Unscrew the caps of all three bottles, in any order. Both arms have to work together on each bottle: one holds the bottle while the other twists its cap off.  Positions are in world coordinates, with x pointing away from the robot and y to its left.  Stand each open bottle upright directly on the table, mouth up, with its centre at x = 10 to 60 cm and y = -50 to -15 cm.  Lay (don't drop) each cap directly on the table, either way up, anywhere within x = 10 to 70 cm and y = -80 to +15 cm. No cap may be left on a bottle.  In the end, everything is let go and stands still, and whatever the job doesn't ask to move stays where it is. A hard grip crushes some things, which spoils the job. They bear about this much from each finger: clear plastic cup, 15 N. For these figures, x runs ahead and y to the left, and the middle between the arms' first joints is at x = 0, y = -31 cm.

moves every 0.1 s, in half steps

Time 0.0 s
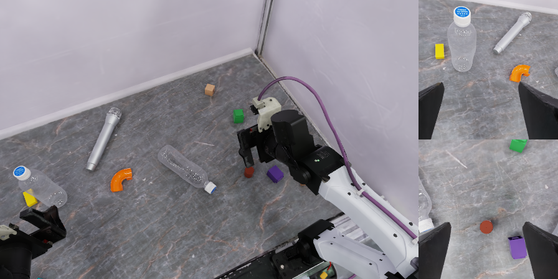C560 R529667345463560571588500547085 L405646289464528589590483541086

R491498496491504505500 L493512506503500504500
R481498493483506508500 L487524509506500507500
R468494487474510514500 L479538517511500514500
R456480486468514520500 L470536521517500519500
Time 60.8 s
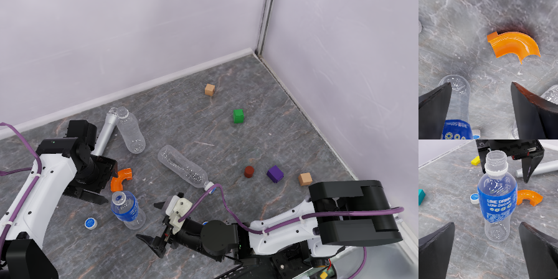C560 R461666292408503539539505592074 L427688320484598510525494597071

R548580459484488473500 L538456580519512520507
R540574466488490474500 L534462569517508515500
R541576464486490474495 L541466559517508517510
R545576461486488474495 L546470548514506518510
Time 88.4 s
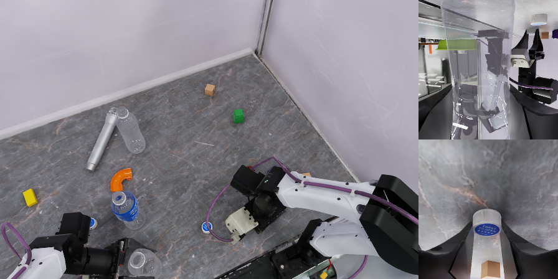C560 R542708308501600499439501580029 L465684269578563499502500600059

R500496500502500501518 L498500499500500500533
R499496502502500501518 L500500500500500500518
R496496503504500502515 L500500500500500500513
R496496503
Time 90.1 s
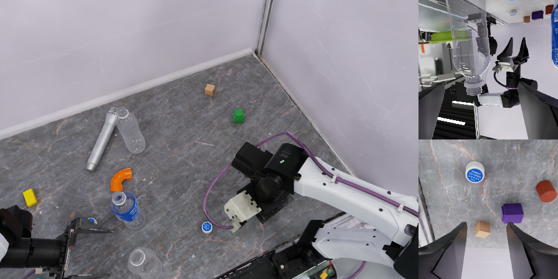C560 R539681310496600503439496579046 L443666273578562505497495600085

R520488485493500490500 L497482470488512501500
R516498490494502493500 L499492478490510502500
R506500496 L497494488496508505500
L495494491497506505500
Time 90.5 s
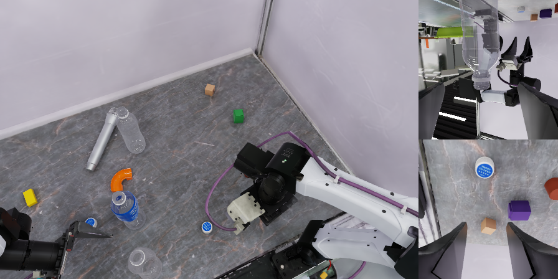C560 R541681308499600500439499579046 L443665270579561501500499600085

L496496494497504505500
L496498498
hold
hold
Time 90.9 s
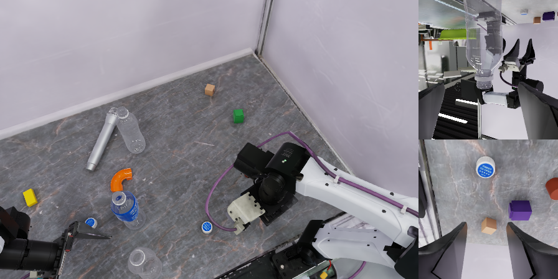C560 R541681308500600500439500579046 L442664269578563499501500600085

hold
hold
hold
hold
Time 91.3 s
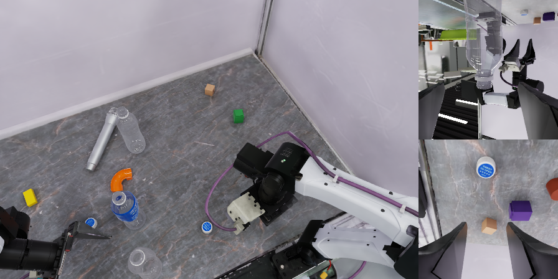C560 R541681308500600500439500579046 L442664269578563499501500600085

hold
hold
hold
hold
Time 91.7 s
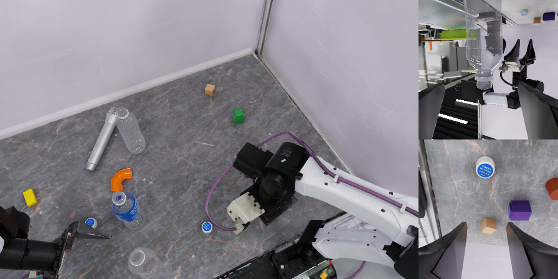C560 R541681308500600500439500579046 L442664269578563499501500600085

hold
hold
hold
hold
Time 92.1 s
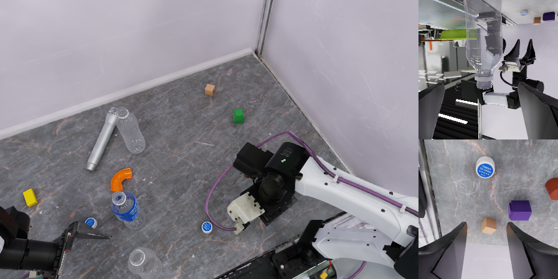C560 R541681308500600500439500579046 L442664269578563499501500600085

hold
hold
hold
hold
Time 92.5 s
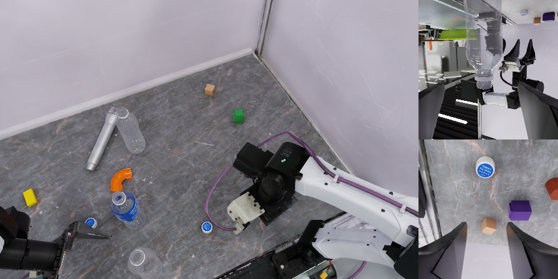C560 R541681308500600500439500579046 L442664269578563499501500600085

done
